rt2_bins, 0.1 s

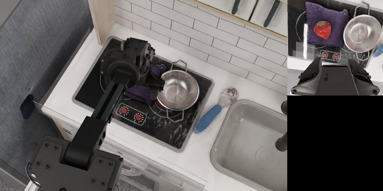R 295 58 95, 1 -3 -100, 23 -97 3, 56. Camera 3 -106 849, 34 18 -92, 47 -88 0

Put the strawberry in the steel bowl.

0 140 137 127 130 127 145 0
